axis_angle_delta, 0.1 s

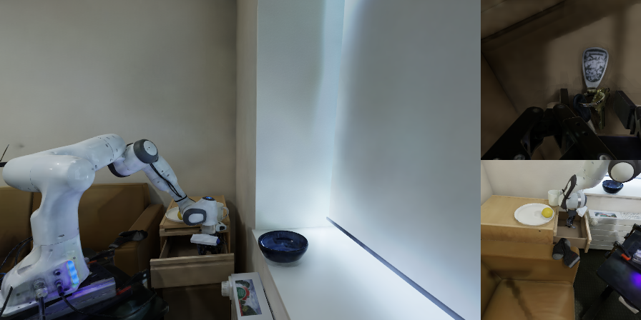R 624 -10 35, -1 0 -100, -35 94 0, 52. Camera -199 -850 737, 78 61 -14, 61 -79 0

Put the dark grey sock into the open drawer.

position: -1.0 -0.1 6.2; rotation: -0.11 -0.06 -0.99 0.6; gripper: 5.7
